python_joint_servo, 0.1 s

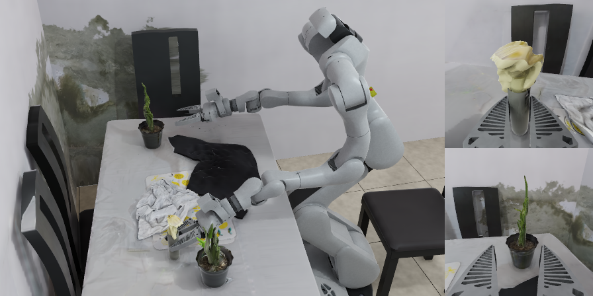R joints -84 -4 11 -123 9 -15 1, 528 -341 157, 96 -10 -25, -10 -99 0, 94. L joints 69 -2 -6 -110 -4 24 9, 576 344 72, 88 24 -41, 26 -96 0, 43. Camera 525 1571 1294, -8 -82 -56, -100 10 0
right.servo_j([-1.463, -0.068, 0.195, -2.147, 0.161, -0.257, 0.017])
right.gripper.move(0.094)
left.servo_j([1.212, -0.038, -0.112, -1.920, -0.063, 0.419, 0.157])
left.gripper.move(0.043)

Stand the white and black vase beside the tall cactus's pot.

left.servo_j([1.216, -0.041, -0.107, -1.953, -0.061, 0.450, 0.164])
left.gripper.move(0.036)
